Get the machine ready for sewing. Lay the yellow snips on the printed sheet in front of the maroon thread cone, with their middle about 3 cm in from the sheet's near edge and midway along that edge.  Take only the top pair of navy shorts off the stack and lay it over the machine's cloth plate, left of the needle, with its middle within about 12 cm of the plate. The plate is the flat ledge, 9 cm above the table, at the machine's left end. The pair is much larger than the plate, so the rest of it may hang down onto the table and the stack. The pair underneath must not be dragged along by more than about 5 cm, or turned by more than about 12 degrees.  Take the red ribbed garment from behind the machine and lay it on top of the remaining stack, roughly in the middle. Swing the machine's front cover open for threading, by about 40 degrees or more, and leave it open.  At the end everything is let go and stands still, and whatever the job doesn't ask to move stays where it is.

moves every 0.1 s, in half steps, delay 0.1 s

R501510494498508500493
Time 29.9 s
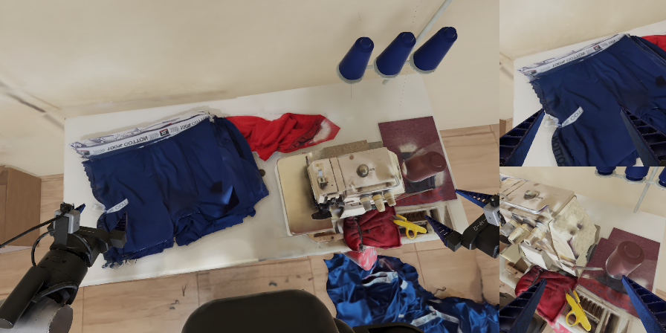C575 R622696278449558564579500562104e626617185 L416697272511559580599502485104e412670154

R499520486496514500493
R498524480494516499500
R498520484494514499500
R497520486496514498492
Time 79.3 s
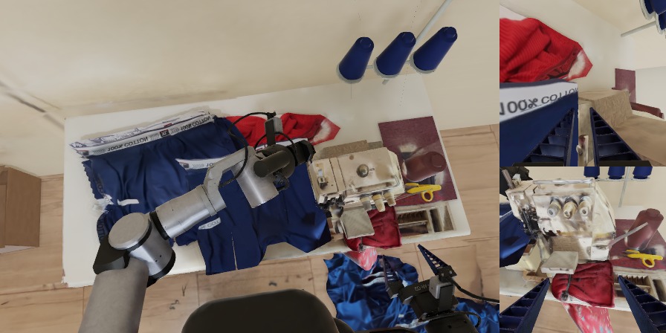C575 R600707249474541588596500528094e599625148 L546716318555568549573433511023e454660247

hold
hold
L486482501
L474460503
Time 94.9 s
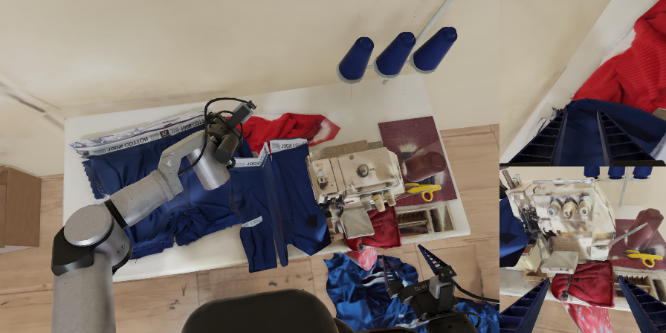C575 R600707249474541588596500528094e599625148 L491724341518574565570537438041e437651250

L501514512506510503500
L503512508504508502500
L507512511504512502500
L505512513504510502500
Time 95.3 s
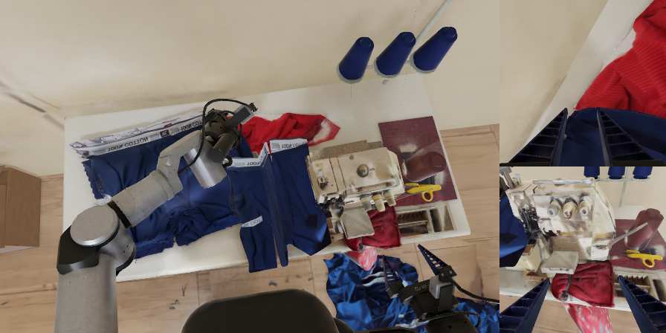C575 R600707249474541588596500528094e599625148 L491727344523571566563541434041e438653250

L503508512504506502500
L505506509504506500500
L505506507504506500500
L503508506502506502500
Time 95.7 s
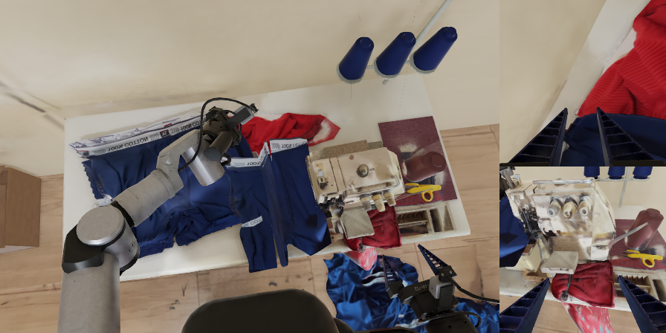C575 R600707249474541588596500528094e599625148 L492729347526569568559544432041e440653250

L506508505502506502500
L503504506502506500500
L504502502
hold
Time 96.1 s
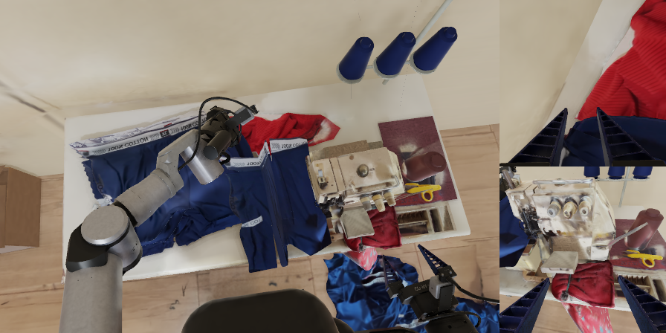C575 R600707249474541588596500528094e599625148 L492730348528569567556545431041e441654250

hold
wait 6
L502504502500498498500
L502508504500496496500
L499510506501496494500
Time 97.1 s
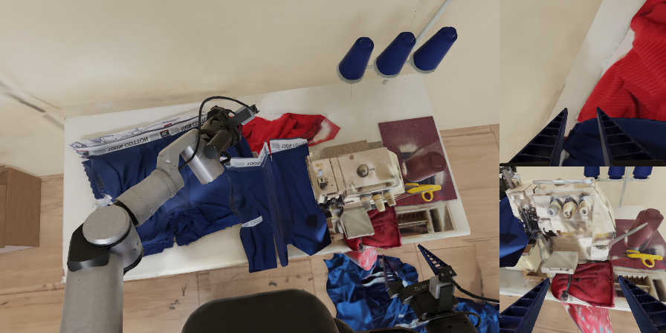C575 R600707249474541588596500528094e599625148 L493730348529568567557545431041e442654250

L495506506
L498508504498496496500
L499508506499494494500
L499510506499494494500
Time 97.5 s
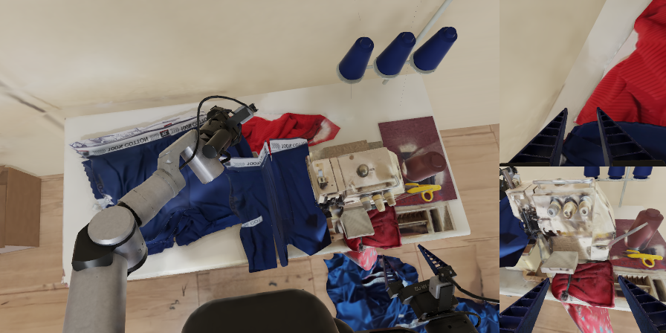C575 R600707249474541588596500528094e599625148 L493732349529567568560543432041e444655250

L498508504
L498508504
L498508504500498496500
L498508504
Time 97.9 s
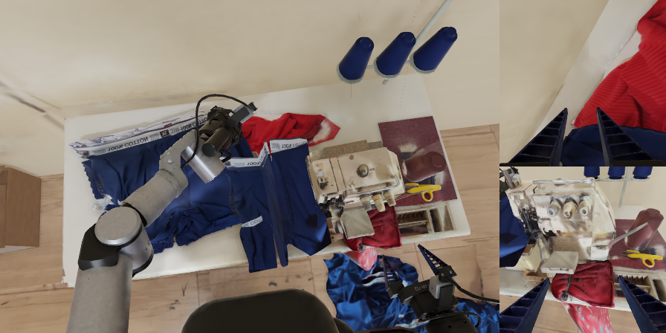C575 R600707249474541588596500528094e599625148 L493733350530567568562541433041e447656250

L498512502
L500512502
L496508502
L496508502
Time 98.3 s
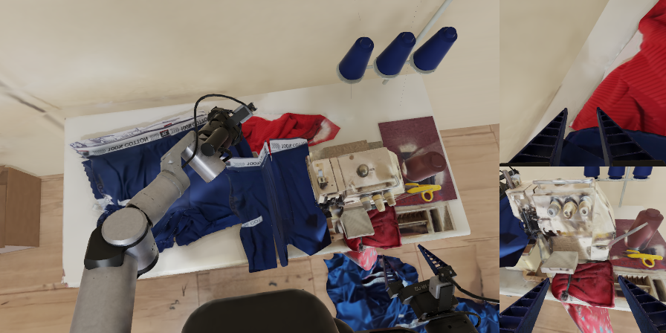C575 R600707249474541588596500528094e599625148 L494735351530566569563540433041e449657249

L498510502
L498506500
L496506500
L496510500
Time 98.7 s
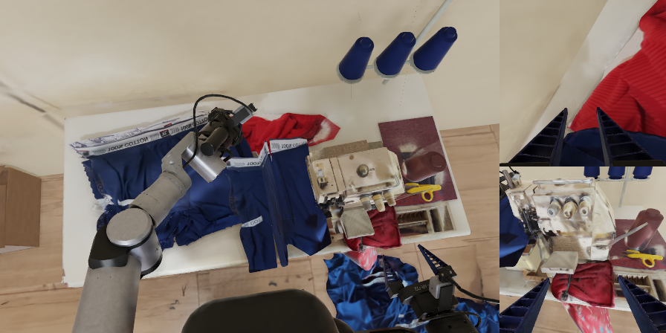C575 R600707249474541588596500528094e599625148 L494736351530566569563540433041e451657249

L496510500
L498510500
L498512500
L496510500
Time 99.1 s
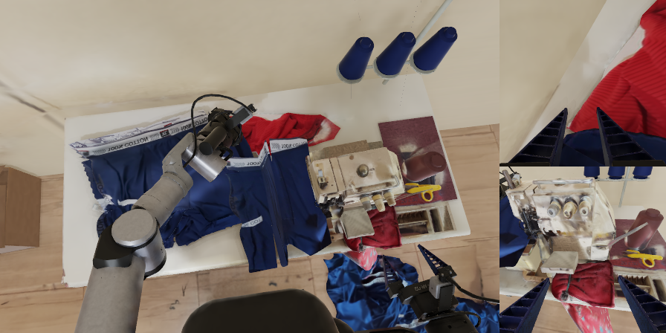C575 R600707249474541588596500528094e599625148 L494737351531566569563540434041e453658249

L500500500500500500500
L500500500
hold
hold
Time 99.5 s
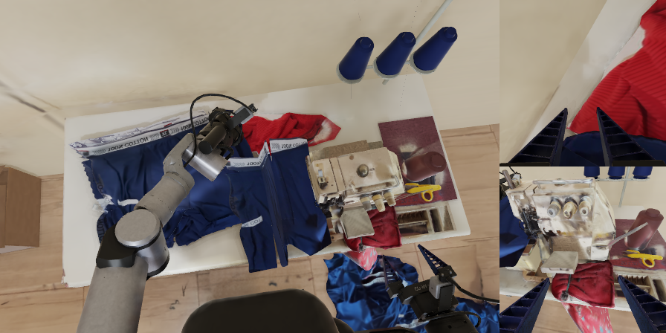C575 R600707249474541588596500528094e599625148 L494737351531565569563541433041e455658249

L498506500500500500460
L498510500500500500460
L496512500500498500474
L494512499500498500492
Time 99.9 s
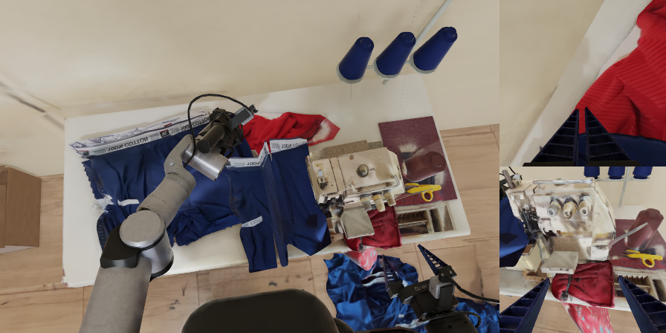C575 R600707249474541588596500528094e599625148 L494739351531565569562541433010e457658248

L496508500498498500492
L496506500498498498492
L496504500
L496504498
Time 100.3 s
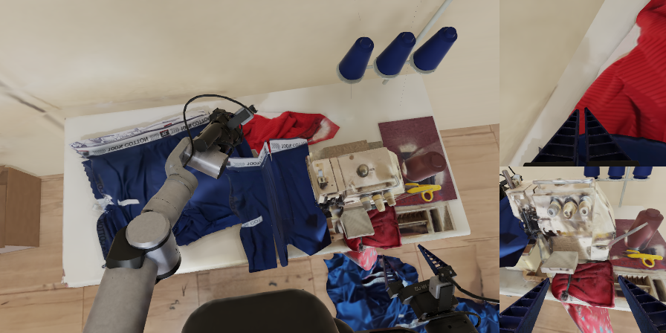C575 R600707249474541588596500528094e599625148 L494739352531565569563541434009e460659248

L496504498
L498504498
L498504498
L496504498
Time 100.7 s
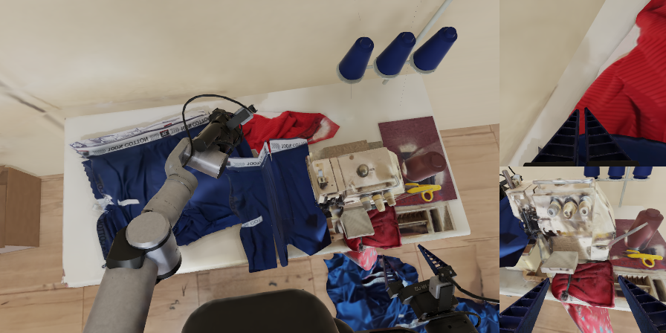C575 R600707249474541588596500528094e599625148 L494739352531565569563541434009e460659248

L498504498
L498504498
L498502498
hold
L498504498
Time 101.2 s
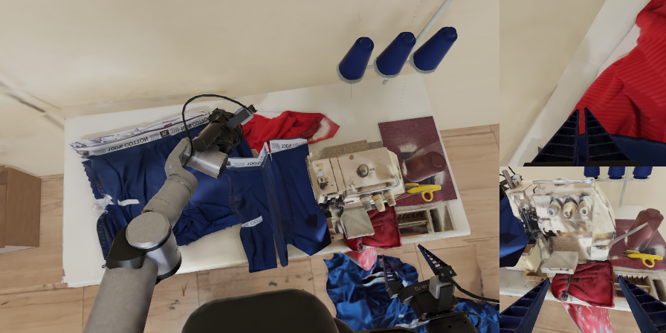C575 R600707249474541588596500528094e599625148 L494739352531565569563540434009e460659248

hold
hold
hold
hold
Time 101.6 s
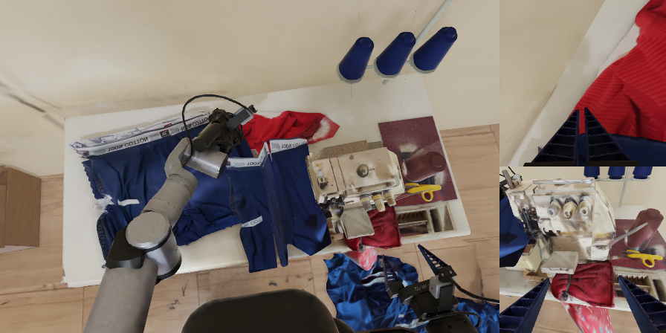C575 R600707249474541588596500528094e599625148 L494739352531565569563541434009e460659248

hold
hold
hold
L510492499498496500493
L522480498496494500493
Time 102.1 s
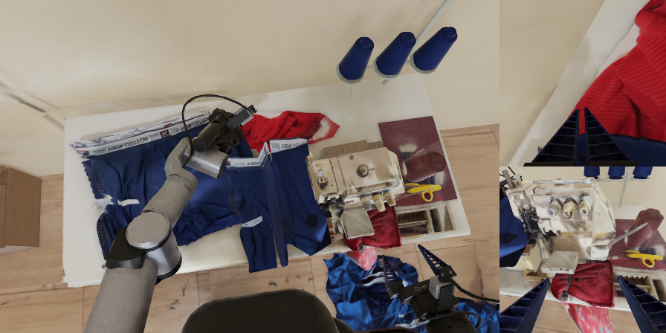C575 R600707249474541588596500528094e599625148 L494739352531565569564540434009e459658248

L530468497498496502493
L534460499500498500493
L536446500498500500493
L534436499498498502493
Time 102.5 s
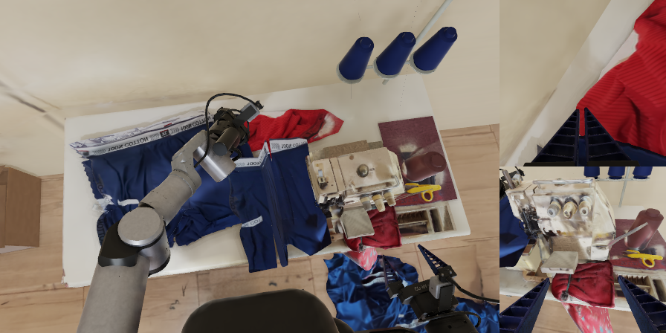C575 R600707249474541588596500528094e599625148 L498735350527568568567538436009e455655250

L526424503498496502493
L520420498496496500493
L504410496494496499493
L499406492494496499493
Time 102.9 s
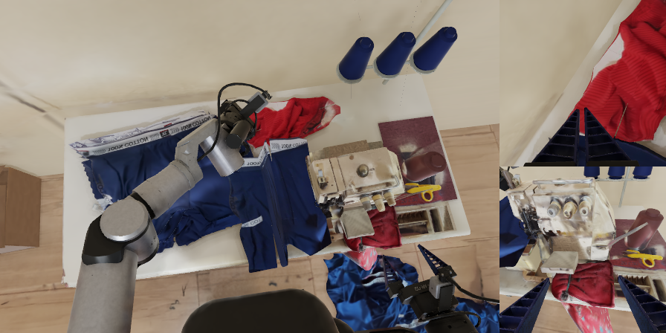C575 R600707249474541588596500528094e599625148 L501722349523572565568536436009e451647253

L497402494494496499493
L499404492494496499493
L497402494494496499493
L495404493492496499493
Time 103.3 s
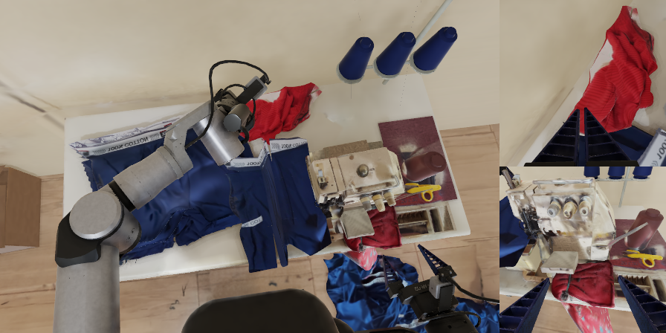C575 R600707249474541588596500528094e599625148 L499704346519577561571532437008e445637256

L498436502
L503472506e500498500
L504494502e500508500
L506494501
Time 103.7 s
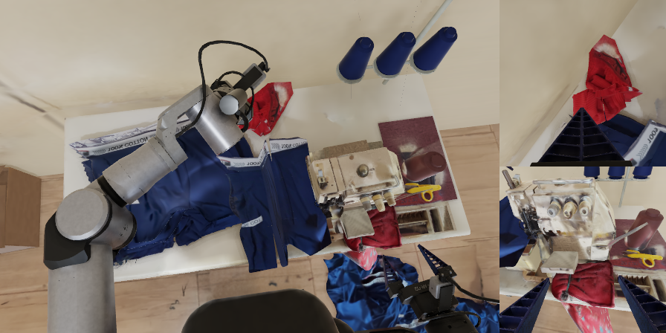C575 R600707249474541588596500528094e599625148 L497695345518579559571530437000e444632257

L506492503
L504492502
L502494502
L502496502
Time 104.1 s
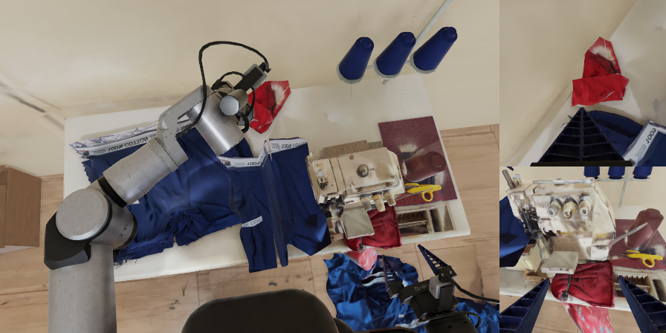C575 R600707249474541588596500528094e599625148 L498695345519579559571530437000e444633256

L500496502
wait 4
L498512502499488490514
L496526504498476480507
L494534501496472478505
